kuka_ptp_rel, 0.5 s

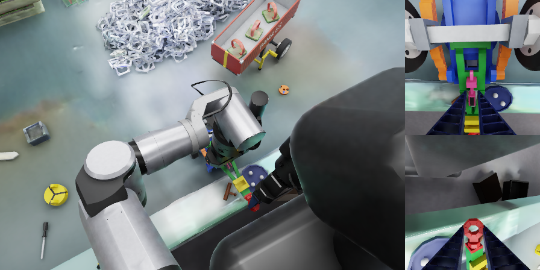R joints -7 -42 42 -132 -51 75 142, 131 -33 55, -19 51 -84, -3 85 52, 31. L joints -78 24 -79 -94 71 81 -1, 271 -26 69, 0 1 -100, 2 -100 -1, 20. Camera 92 151 918, 31 -17 -94, -48 -88 0

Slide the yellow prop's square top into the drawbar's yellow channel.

R: PTP_REL {A1 0.07, A2 0.01, A3 0.02, A4 -0.01, A5 -0.15, A6 -0.08, A7 -0.13}
R: GRIP(0.0)
L: PTP_REL {A1 -1.74, A2 1.35, A3 1.84, A4 -2.86, A5 2.33, A6 2.25, A7 -1.29}
L: GRIP(21.3)
